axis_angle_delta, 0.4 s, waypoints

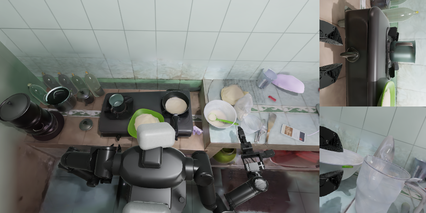R 304 -541 331, 97 7 -24, -19 -36 -91, 38. L 207 320 109, 97 0 -26, 0 -100 0, 38. Camera -128 -41 1395, 47 3 -88, 6 -100 0

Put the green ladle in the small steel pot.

right position: 4.4 0.4 -2.3; rotation: -0.23 -0.14 0.96 0.5; gripper: 3.3
left position: 0.0 0.0 0.0; gripper: 3.8
